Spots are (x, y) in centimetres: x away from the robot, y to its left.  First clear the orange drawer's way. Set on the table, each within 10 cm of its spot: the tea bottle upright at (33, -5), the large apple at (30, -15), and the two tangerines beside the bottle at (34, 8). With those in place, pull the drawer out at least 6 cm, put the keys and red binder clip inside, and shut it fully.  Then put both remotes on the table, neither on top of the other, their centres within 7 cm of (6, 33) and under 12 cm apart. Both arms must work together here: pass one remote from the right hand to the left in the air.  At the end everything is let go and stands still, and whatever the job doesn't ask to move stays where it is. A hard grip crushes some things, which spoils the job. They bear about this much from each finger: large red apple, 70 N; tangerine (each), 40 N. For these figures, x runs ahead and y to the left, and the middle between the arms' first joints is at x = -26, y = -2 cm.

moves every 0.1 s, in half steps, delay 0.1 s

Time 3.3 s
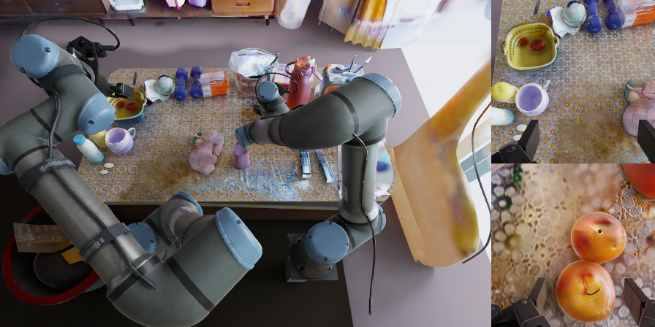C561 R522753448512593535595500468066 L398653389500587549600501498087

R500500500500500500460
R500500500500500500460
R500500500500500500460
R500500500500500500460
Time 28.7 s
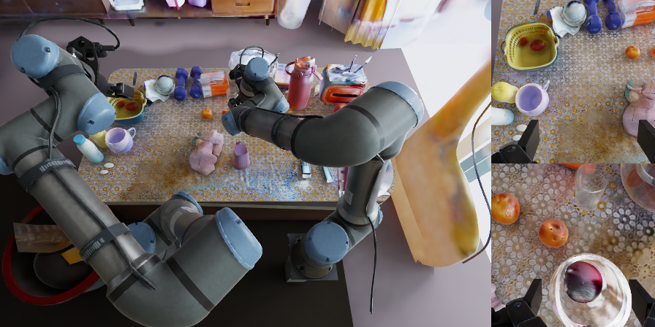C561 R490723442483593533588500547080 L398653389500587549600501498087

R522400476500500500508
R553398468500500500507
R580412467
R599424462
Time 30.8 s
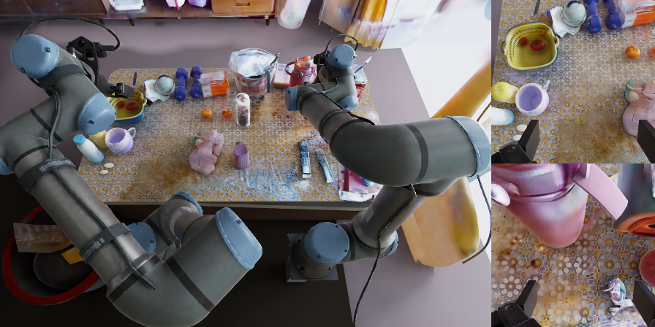C561 R567715447500593537600500500088 L398653389500587549600501498087

R677602506499546499500
R633580490500534500500
R589552488500522500500
R574544490500520500500
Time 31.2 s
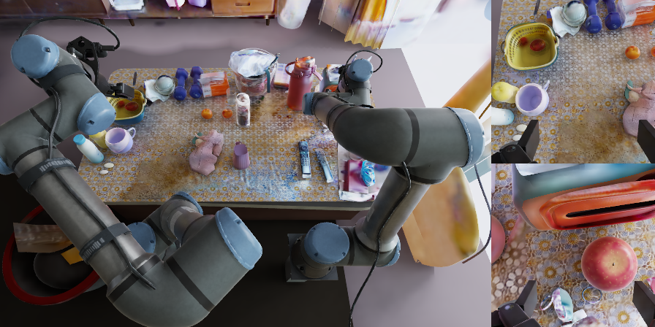C561 R596732448509593536597500474088 L398653389500587549600501498087

R516512496
hold
hold
hold
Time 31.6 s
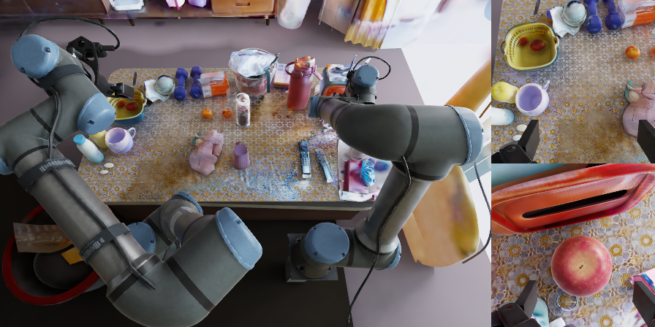C561 R602735447511593535595500469088 L398653389500587549600501498087

R501512504
R503522509
R504530513
R507530513
R507528513
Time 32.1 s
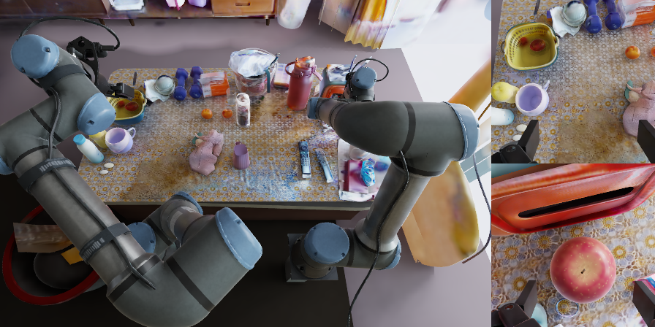C561 R602739448512593535595500469088 L398653389500587549600501498087

R506528511
R504528513
R506530511
R507528513
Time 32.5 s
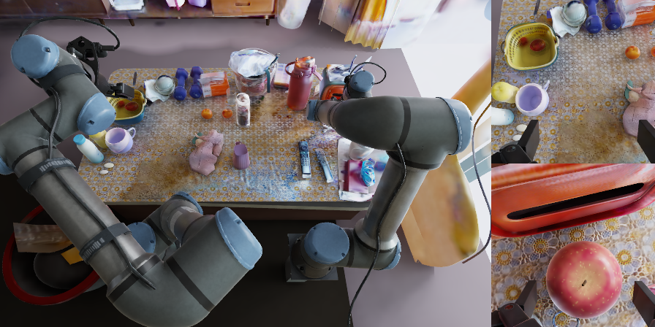C561 R603745450512593535595500469088 L398653389500587549600501498087

R506528511
R504520510
R504516507
R503508506
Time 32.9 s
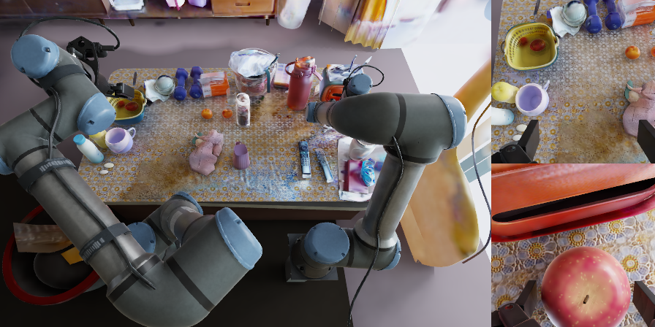C561 R604749452512593535595500469088 L398653389500587549600501498087

R503506503
R501500501501500499460
R501500501501500499460
R501500501501500499460
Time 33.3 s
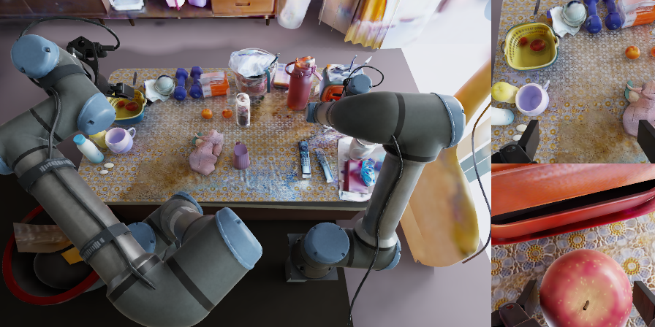C561 R604750453512593535595500469082 L398653389500587549600501498087

R500500500500498500460
R500500500500498500460
R500500500500500500460
hold
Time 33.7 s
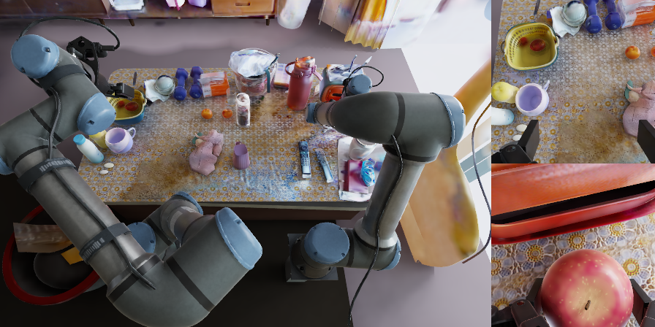C561 R604750453512593536595500469076 L398653389500587549600501498087

hold
hold
hold
R500480500
R500458500
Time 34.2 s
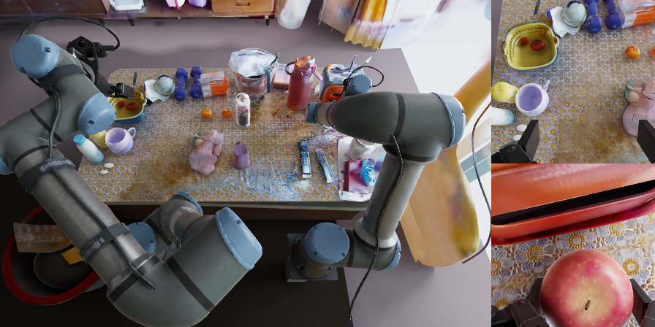C561 R604750453512593536595500469076 L398653389500587549600501498087

R480424486
R462408473
R438412454
R430426448
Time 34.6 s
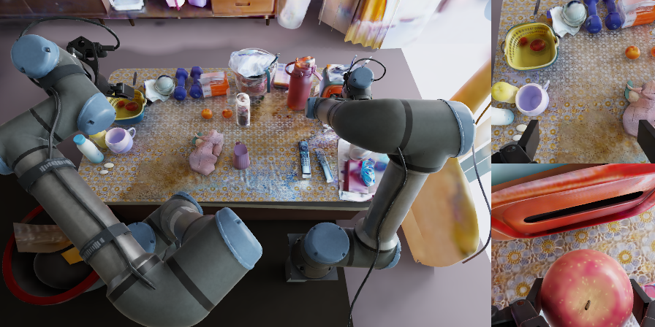C561 R600738449512593535595499469076 L398653389500587549600501498087

R438446454
R455458466
R479480484
R490490493
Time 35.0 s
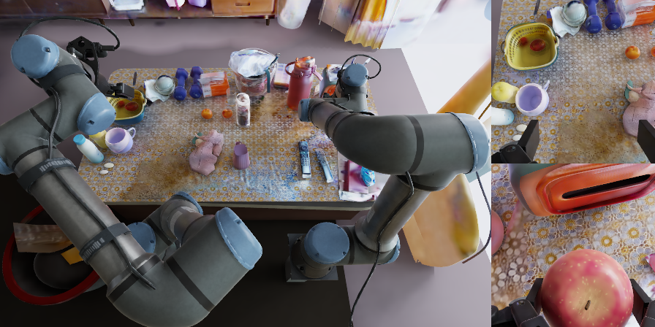C561 R590728442512593535595499469076 L398653389500587549600501498087

hold
hold
R467506504500490500490
R381526513500468500490
R272552513500438500490
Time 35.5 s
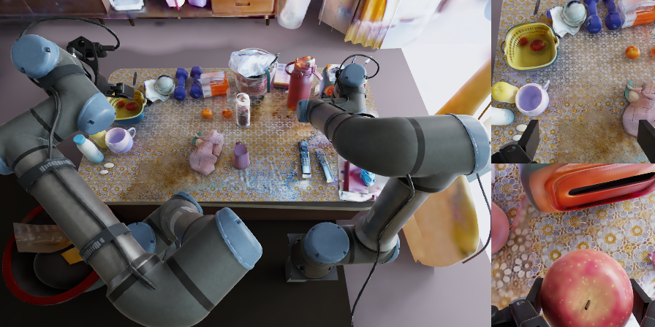C561 R585729442511593536596499473076 L398653389500587549600501498087

R195570491499418501490
R291548483499444501490
R301544462499446501490
R314542450501446501490
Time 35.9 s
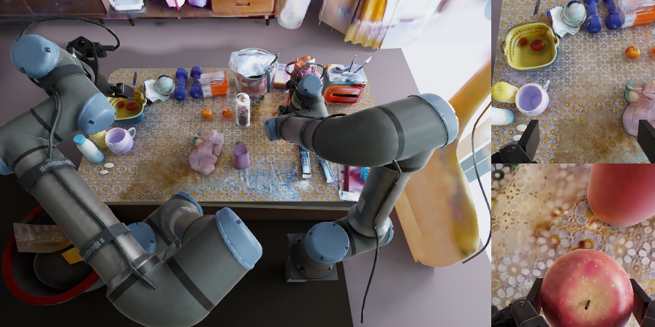C561 R542738440496593537599500512076 L398653389500587549600501498087

R307544442501444501490
R414520469500474500490
R479504493
hold
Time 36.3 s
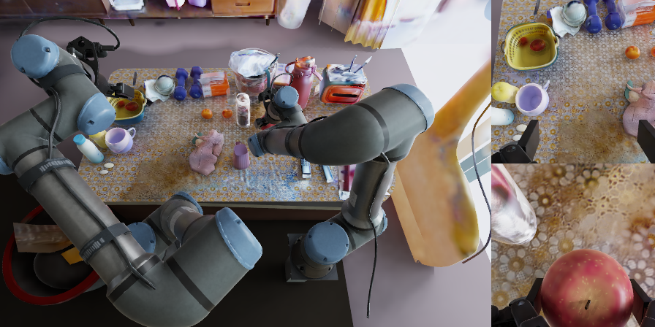C561 R517744433486593534593500537076 L398653389500587549600501498087

hold
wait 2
R501510501501500501490
R501524501
R501528501
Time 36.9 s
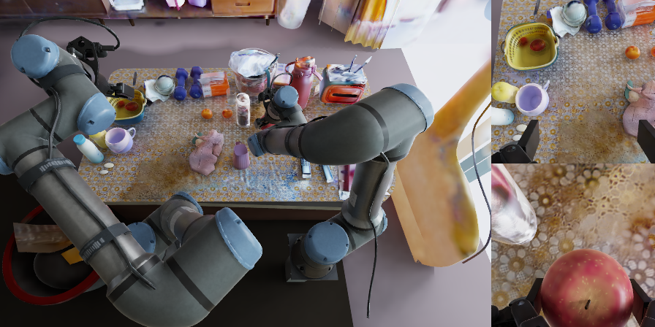C561 R517745433486593535593500538076 L398653389500587549600501498087

R501522499
R501516499
R501512499
R501510499
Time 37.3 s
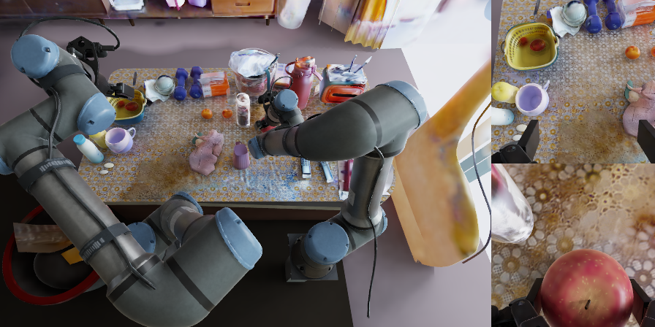C561 R517749433486593535593500538076 L398653389500587549600501498087

R501506499500502500514
R501504499500502500512
R501502499500502500512
R500502497500500500508
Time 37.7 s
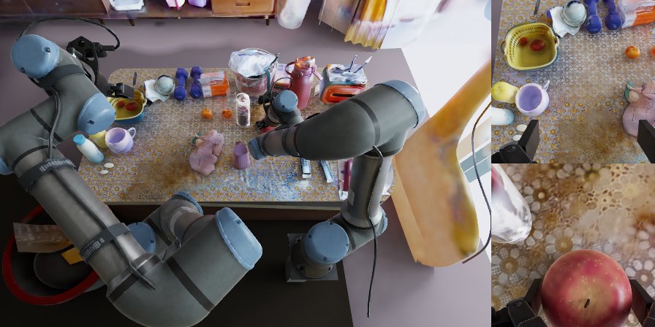C561 R517749433486593535593500537083 L398653389500587549600501498087

R500500497
hold
R501480496
R503462492
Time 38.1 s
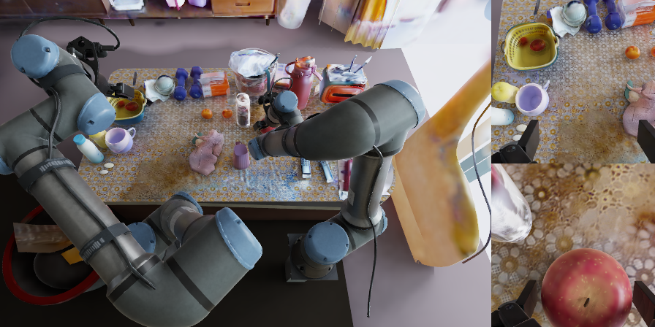C561 R517749433486593535593500537087 L398653389500587549600501498087

R506428480500502500486
R509410472500502500486
R509408449500512500487
R508422434499522501500
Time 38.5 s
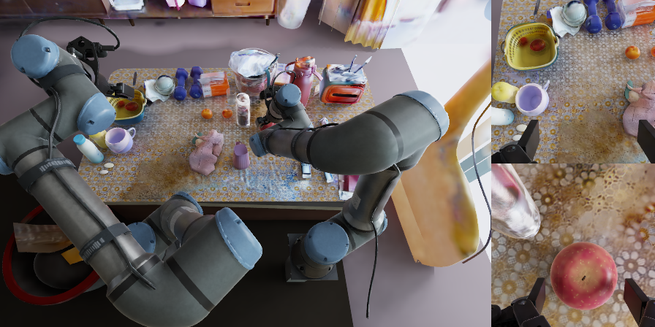C561 R518736429486593535594500535074 L398653389500587549600501498087

R505448436499524501500
R505464453499518501500
R502486476499508501500
R502492490
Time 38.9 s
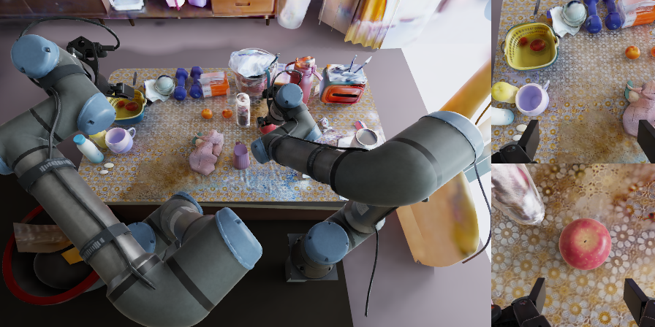C561 R519727419490593536597501524074 L398653389500587549600501498087

hold
hold
R508500506500506500500
R532504522497520500500
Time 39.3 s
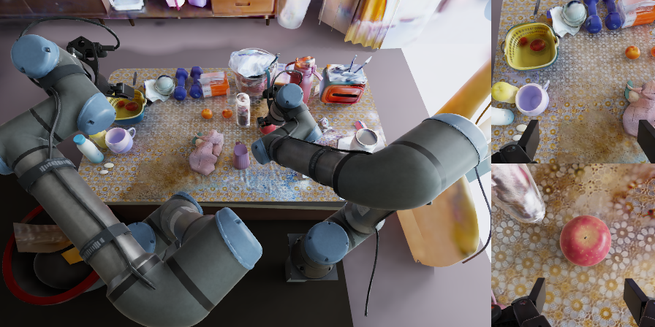C561 R519727418490593535597502523074 L398653389500587549600501498087

R569510542494540503500
R608516562490558504500
R642522571489574506500
R673528574487588504500
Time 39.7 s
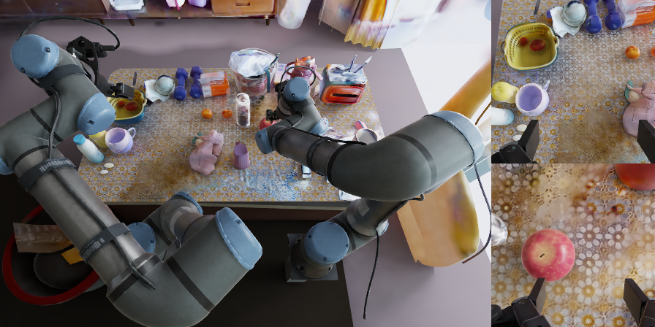C561 R533729426498594533600504496074 L398653389500587549600501498087

R701534566487598504500
R723538557489602506500
R733540538490602504500
R735544520490600504500
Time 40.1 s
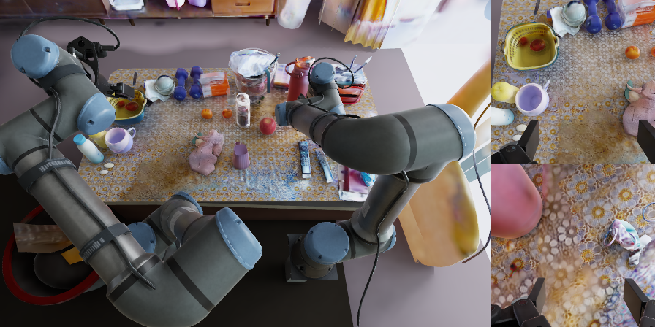C561 R570735438512597522579504439074 L398653389500587549600501498087

R725544501491596503500
R705542487494586503500
R673536477494572500500
R633528476494554500500
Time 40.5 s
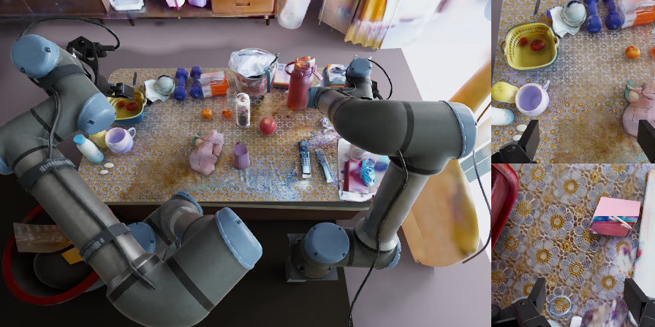C561 R609742438519598508531502405074 L398653389500587549600501498087

R584518483497534500500
R537510492500516500500
R509504497
hold
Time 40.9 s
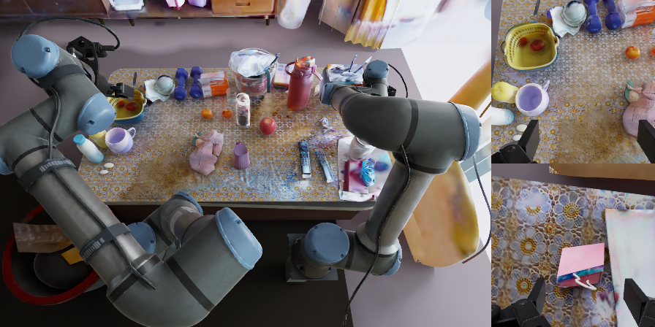C561 R624745435520598502511500401074 L398653389500587549600501498087

hold
hold
R503512500
R506524500
R506534500
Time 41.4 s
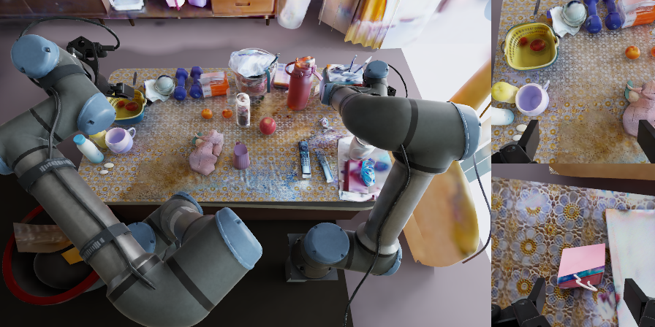C561 R624746435521598502511500401074 L398653389500587549600501498087

R507534499
R504524499
R504516499
R503512500
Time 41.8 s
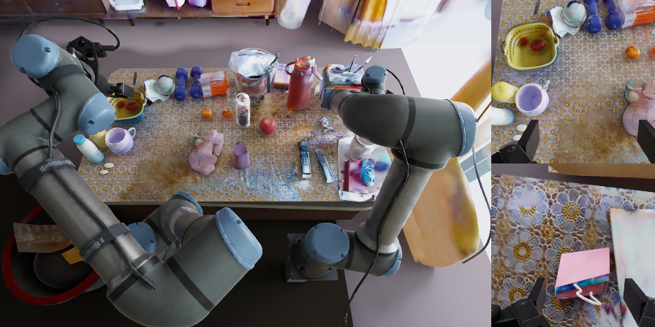C561 R625751436521598502511500401074 L398653389500587549600501498087

R503512500
R501508499
R501504499500500500460
R501502499500500500460
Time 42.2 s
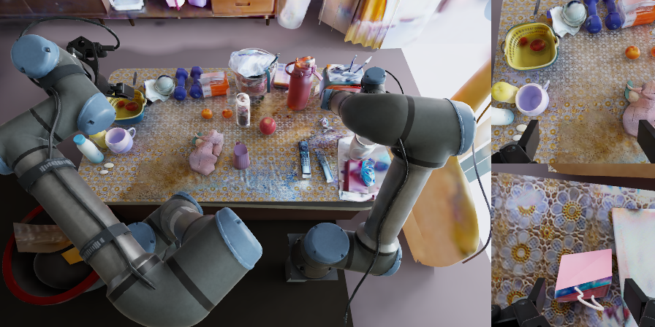C561 R625753436521598502511500401074 L398653389500587549600501498087

R501502499500500500460
R501500499500500500460
R501502499499500501460
R500502497499500501460
